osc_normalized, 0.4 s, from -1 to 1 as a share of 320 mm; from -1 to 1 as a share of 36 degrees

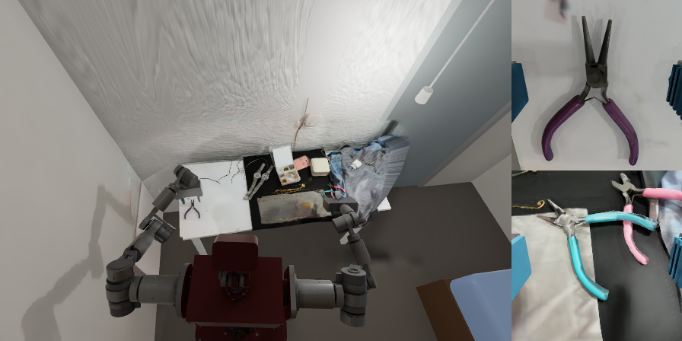R 515 -453 83, 69 3 -72, 5 -100 1, 73. L 488 288 41, 0 0 -100, 19 -98 0, 74. Camera -122 -37 1321, 54 -1 -84, 2 -100 3

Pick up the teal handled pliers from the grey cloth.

[0.021, 0.016, -0.024, 0.010, -0.032, 0.062, 0.10, 0.007, -0.024, 0.023, -0.038, -0.004, 0.111, -1.00]
